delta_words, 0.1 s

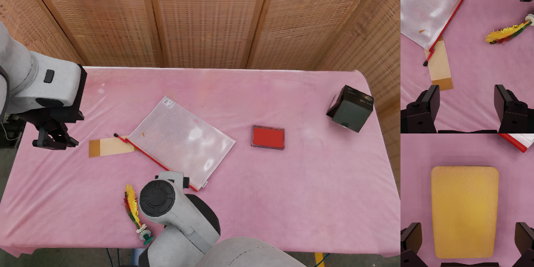R -73 782 50, 1 100 -1, 100 -1 -6, 85. L -263 461 195, 0 100 0, -2 0 -100, 50. Camera 851, 1 93 37, 100 -1 0

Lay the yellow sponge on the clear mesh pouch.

R left 4 down 27 away 3 cw 1 tipleft 1 L right 0 open 1
